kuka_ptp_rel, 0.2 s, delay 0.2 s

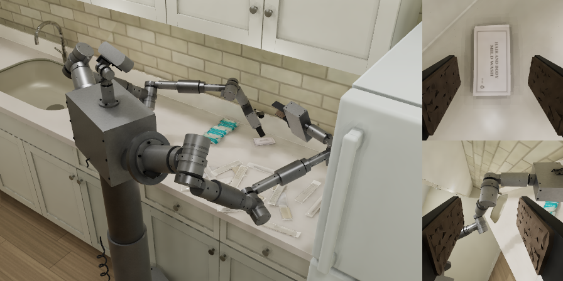R joints 142 -98 -49 -57 80 101 -12, 589 -138 340, 1 100 -1, 42 -1 -91, 43. L joints 23 101 -61 -47 -30 68 -23, 712 84 75, 43 -20 -88, -44 -90 -1, 55. Camera -553 -1268 1275, 48 67 -56, 81 -59 0

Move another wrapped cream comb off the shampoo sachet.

R: PTP_REL {A1 0.08, A2 2.61, A3 -8.81, A4 -2.97, A5 -8.67, A6 3.14, A7 2.58}
R: GRIP(42.3)
L: GRIP(55.2)
